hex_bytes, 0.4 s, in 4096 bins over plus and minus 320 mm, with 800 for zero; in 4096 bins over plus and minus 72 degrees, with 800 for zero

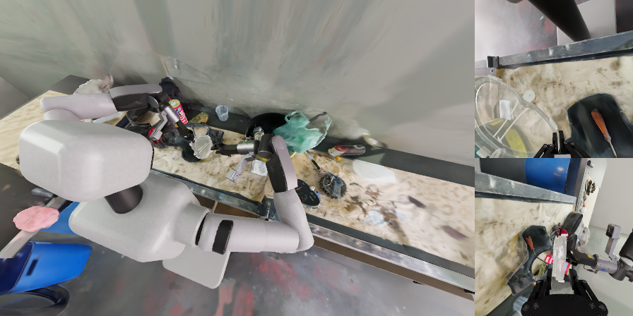R -99 576 399, -82 49 30, -51 -86 3, 28. L -248 660 518, 43 86 -26, -82 49 28, 2. Camera 850, 0 85 53, 100 0 0

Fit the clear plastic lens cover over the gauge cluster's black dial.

7FE7FF83F7FD8058009AF800800800800800800FFF
